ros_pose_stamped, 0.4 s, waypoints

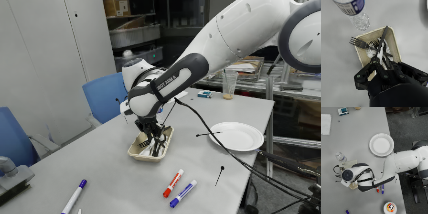R 763 -97 55, 0 -18 -98, -100 -2 0, 32. Camera 353 395 514, 53 -73 -44, -83 -56 -8
pose: {position: {x: 0.7634, y: -0.0968, z: 0.0554}, orientation: {x: 0.711, y: -0.697, z: 0.067, w: 0.064}}
gripper: {position: 0.0322}

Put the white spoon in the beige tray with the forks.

pose: {position: {x: 0.7639, y: -0.0889, z: 0.0966}, orientation: {x: 0.711, y: -0.697, z: 0.067, w: 0.064}}
gripper: {position: 0.0324}
